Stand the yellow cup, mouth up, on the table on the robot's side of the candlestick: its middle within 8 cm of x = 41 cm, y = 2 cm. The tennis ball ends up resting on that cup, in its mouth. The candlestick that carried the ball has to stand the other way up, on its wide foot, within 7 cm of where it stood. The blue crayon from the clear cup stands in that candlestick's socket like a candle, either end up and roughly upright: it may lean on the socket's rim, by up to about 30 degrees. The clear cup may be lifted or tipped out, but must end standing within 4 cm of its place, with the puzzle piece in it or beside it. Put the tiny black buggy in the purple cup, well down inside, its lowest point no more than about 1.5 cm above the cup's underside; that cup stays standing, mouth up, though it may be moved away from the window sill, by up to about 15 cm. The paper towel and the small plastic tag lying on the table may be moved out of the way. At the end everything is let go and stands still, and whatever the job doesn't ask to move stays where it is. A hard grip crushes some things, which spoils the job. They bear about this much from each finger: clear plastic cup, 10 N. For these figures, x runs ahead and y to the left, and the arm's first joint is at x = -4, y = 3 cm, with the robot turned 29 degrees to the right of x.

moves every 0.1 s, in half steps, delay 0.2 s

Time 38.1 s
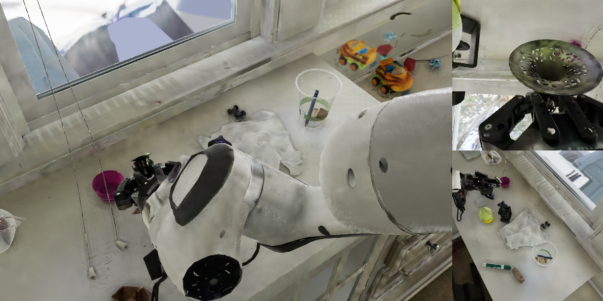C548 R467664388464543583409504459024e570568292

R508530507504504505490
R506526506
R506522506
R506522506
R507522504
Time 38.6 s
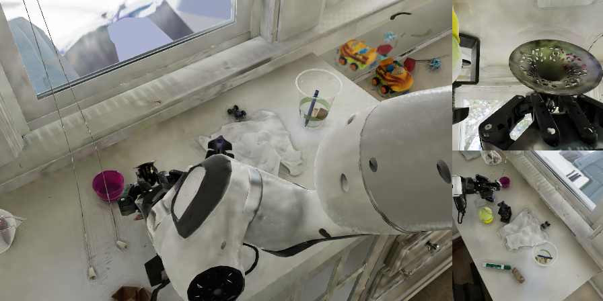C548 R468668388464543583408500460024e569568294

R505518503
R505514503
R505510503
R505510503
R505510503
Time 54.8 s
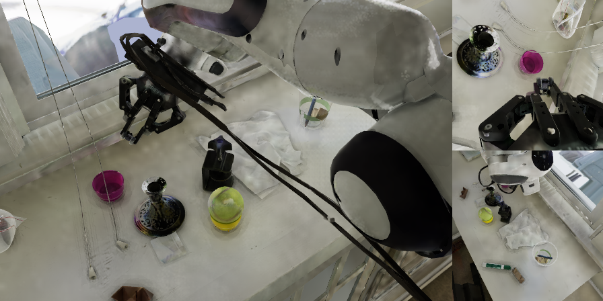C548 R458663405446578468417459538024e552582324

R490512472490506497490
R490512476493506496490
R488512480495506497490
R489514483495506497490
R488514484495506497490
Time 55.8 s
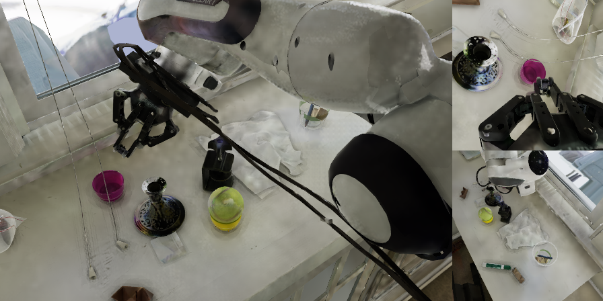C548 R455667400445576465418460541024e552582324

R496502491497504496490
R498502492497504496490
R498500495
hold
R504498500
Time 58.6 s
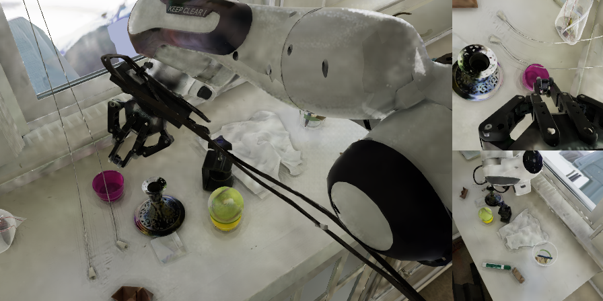C548 R453670396447577465418462543024e551582322

R470526500
R475520500497502505490
R478518499497504505490
R479518498497504505490
R479520498499502506490
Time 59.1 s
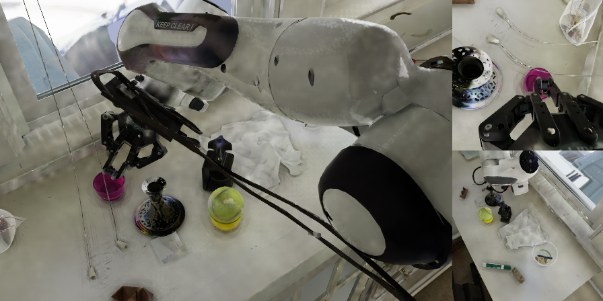C548 R450675394448578465417463542024e549583322

R478520495499502506490
R480520496499502506490
R480516498499502506490
R481512501499502506490
R482508504499502506490
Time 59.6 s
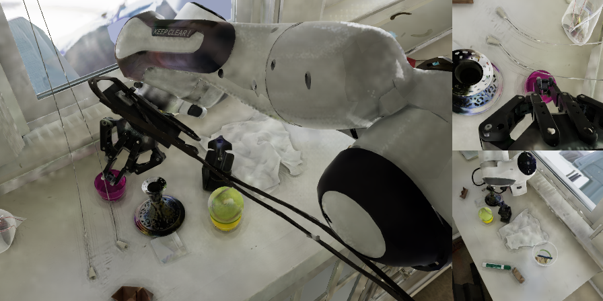C548 R449677392448578465417464543024e548583322

R482506504499502506490
R484506505499500506490
R484506505499500506490
R486506506
R490506506
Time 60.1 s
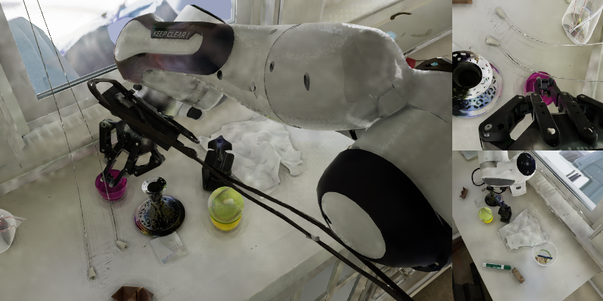C548 R449678392447578465418464543024e548583322

R493502508
R496498507
R496496507
R497494505
R496496503
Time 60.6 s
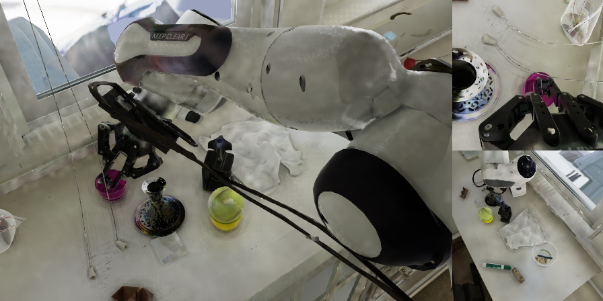C548 R448679392446576465418462543024e548584323

hold
hold
hold
R502500496
R504500497
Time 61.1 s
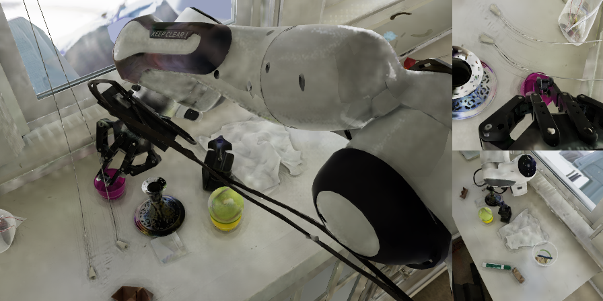C548 R447678393445576465418461543024e547584323

R504500497
R504498497
R504498497
R504498497
hold
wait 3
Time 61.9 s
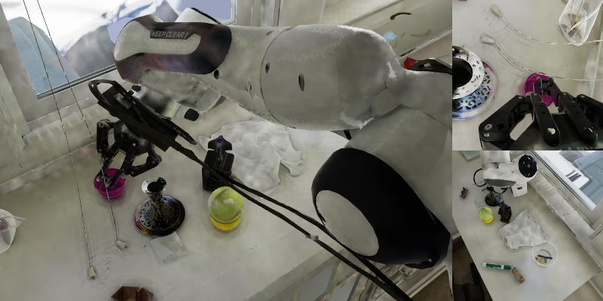C548 R447678392446576465418462543024e547585323

R496496503500502500514
R491492504500502500513
R491492504500502500513
R494492503500502500506
R498490508
R501486514
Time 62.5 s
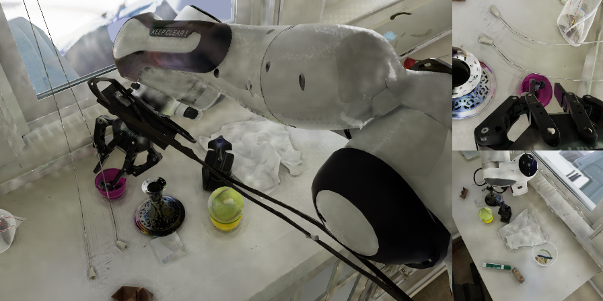C548 R446677393445576465418461543037e547585323

R513472523
R522460530
R537448536
R548440537
R553428533
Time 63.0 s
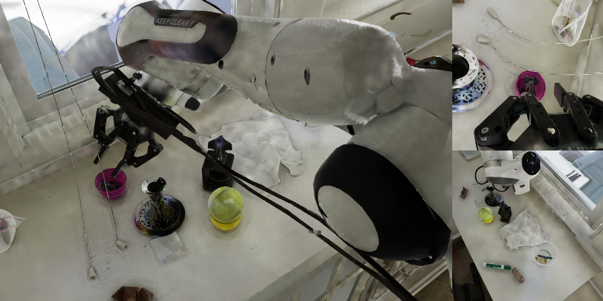C548 R447673396444575465419460543037e549584324

R554416527
R554412522
R556412519497504496500
R569428515494510499500
R583446515490514501500
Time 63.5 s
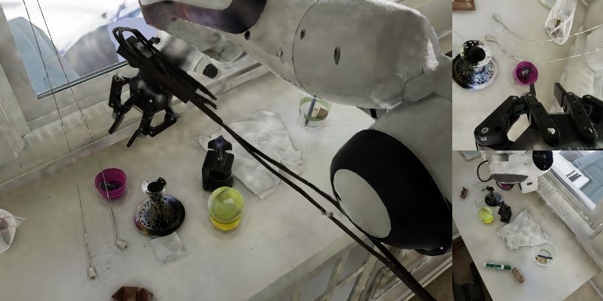C548 R456659403444575465419460543037e553582325

R579464509489516503500
R585478503486518506500
R587484495484522509500
R592484490480526512500
R571488486485520510500
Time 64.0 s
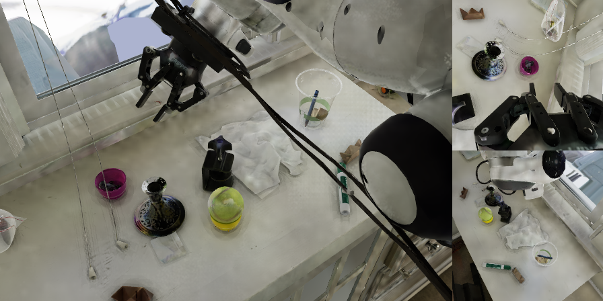C548 R469650408440572465423461551037e560579324

R574484485484520512500
R577484484484522512500
R586482487483524514500
R568486487487520511500
R571484486486522513500
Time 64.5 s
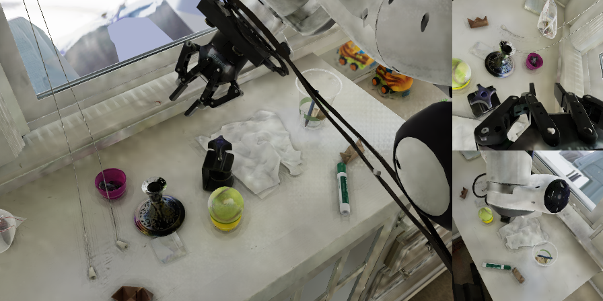C548 R484648410433566467432463563037e567576321

R573482487483522514500
R584482488483524516500
R567486489484520512500
R571484491484522512500
R573484492484524512500
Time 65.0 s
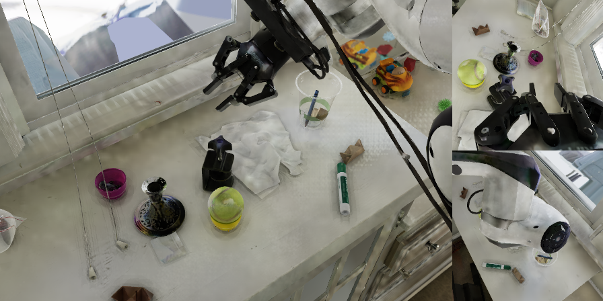C548 R499646411425559469442465573037e573573318

R581482494481526515500
R564484491484522512500
R567484493484522512500
R569482494483524514500
R580482495481526515500
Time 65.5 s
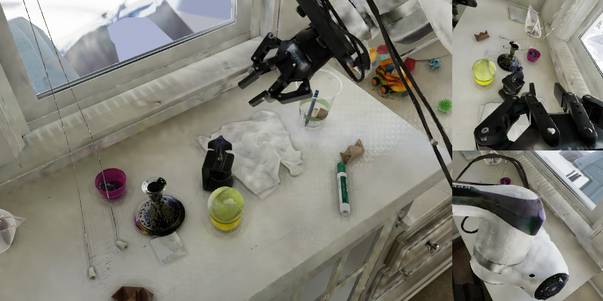C548 R513644413419552474453468582037e578572316

R563484493484522512500
R566484495484524512500
R568482496483524514500
R578482499481526515500
R561484497484522512500
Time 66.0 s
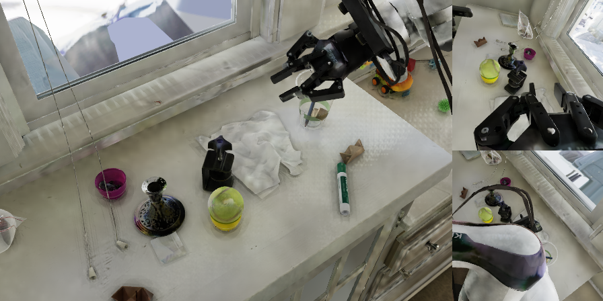C548 R527642414413545480465472589037e582571315

R565488501484524512500
R566492504482524513500
R567494507482524513500
R577502514481526515500
R579512522481528515500
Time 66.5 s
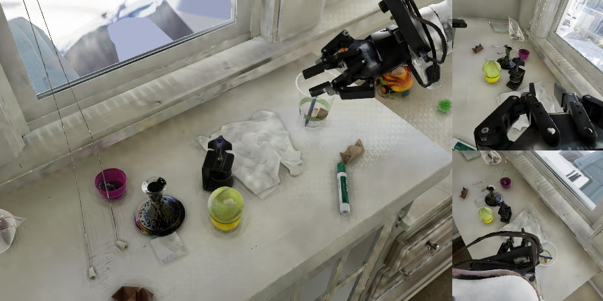C548 R540640416409538487477479595037e586571314

R566516522482524513500
R561530531482522513500
R560538537482522513500
R545536534484518509500
R545546543485518508500
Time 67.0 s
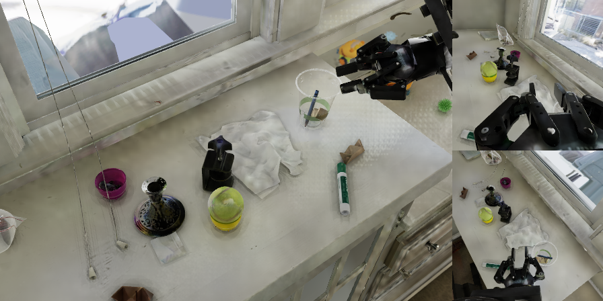C548 R555641419405531496492486599037e588572317

R545552552485518508500
R537546549487514507500
R534558555487514507500
R530564557488512505500
R526566557491512504500
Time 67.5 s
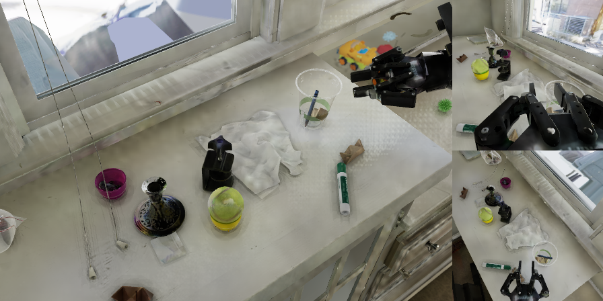C548 R563649425403525504502493600037e588575325

R521564554492508502500
R513558548495506502500
R509548541496504503500
R505540537
R504532530
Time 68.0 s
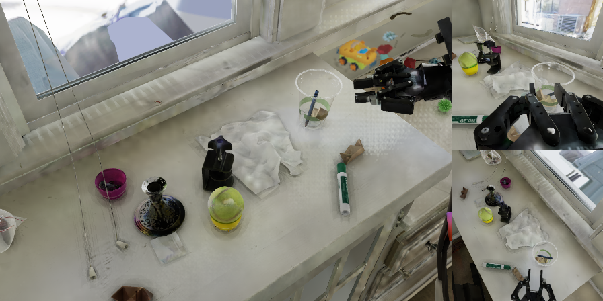C548 R567659432403523508508499600037e587581335

R504526527499504502500
R503522524
R504520522
R504520522
R505520521
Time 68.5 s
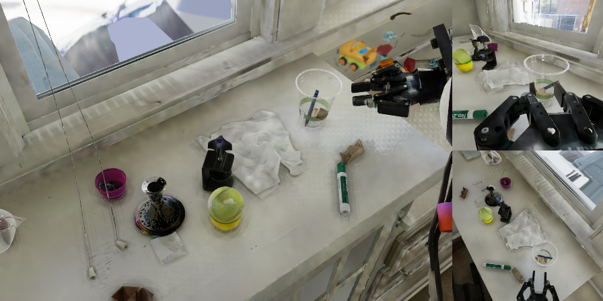C548 R567664436403523508509501600037e587585340

R502516517
R501512514
R501508512
R501506510
R501504510
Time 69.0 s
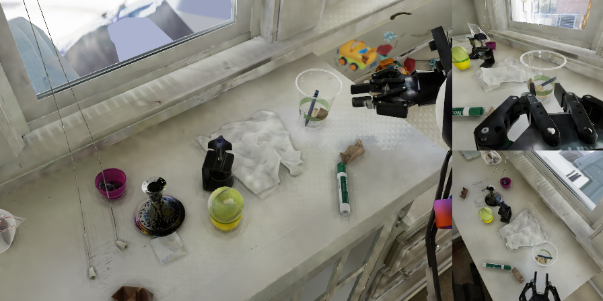C548 R568667437403523508509501600037e588587342

R500504509
R501504507
R499506506
R500504504
R501502503
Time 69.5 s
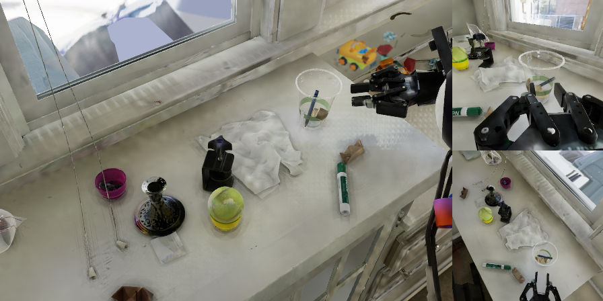C548 R568667438403522509509501600037e588588343

hold
hold
hold
R489512503500502500540
R478524506500502500540
R467538507500502500540
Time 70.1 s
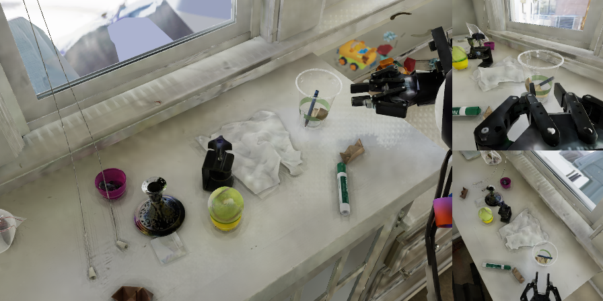C548 R568667439403522509509500600038e588588343

R458550507499502497539
R447550506499502497530
R439544503499502497521
R426530503501502498512
R418520501
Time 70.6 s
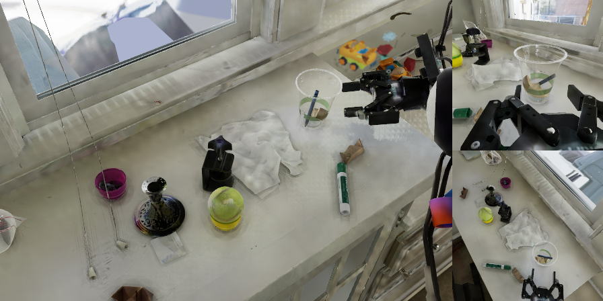C548 R562673440403522509509500600080e586590345

R415510502
R416502500
R439484495
R464468492
R486454488496506498500
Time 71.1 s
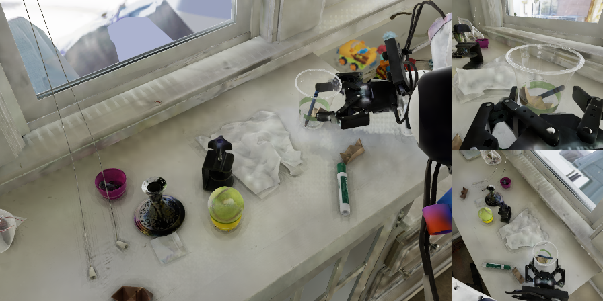C548 R547676443403521508508499600088e582590346

R498444487496506500500
R500444484494506499500
R501446482494506499500
R502450480507502495500
R500454479522498494500
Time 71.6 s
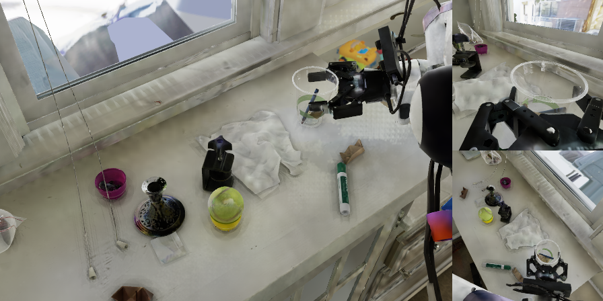C548 R544669444403521509508498600088e581588343

R501468478546492491500
R500484475566486488500
R500498475580482486500
R498506474587480486500
R500506475590480485500
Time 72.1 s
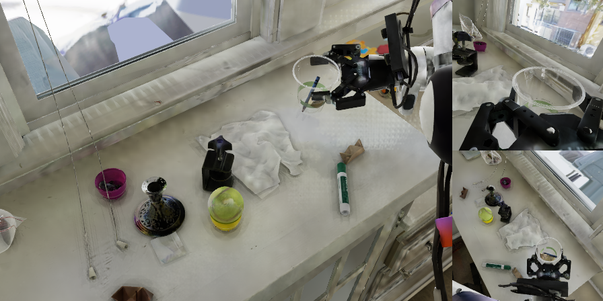C548 R544661445403520510504474596088e582585340

R499506477593480484500
R501504478594480485500
R501502478594480485500
R501500478567484489500
R501500478541490491500
